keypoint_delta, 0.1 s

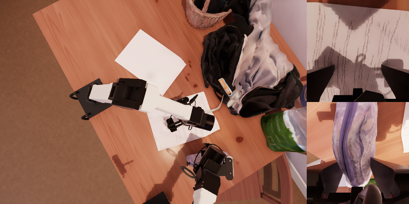R 248 828 -146, 43 91 2, -1 -1 100, 42. L 144 899 32, 1 100 -2, -93 0 -37, 88. Camera 913, 0 99 13, 100 0 0

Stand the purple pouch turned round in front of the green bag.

R521503514491497482514498471 L498505501496499503496501504
